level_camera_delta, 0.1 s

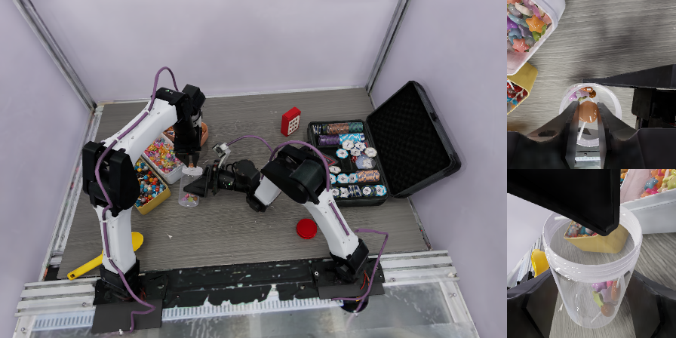R -209 819 469, -98 -2 22, 14 70 70, 64. L -207 772 524, -1 100 10, 100 1 -1, 20. Camera 894, -2 84 54, 100 2 0

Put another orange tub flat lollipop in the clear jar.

R500495501501502501458 L502501497499499499480
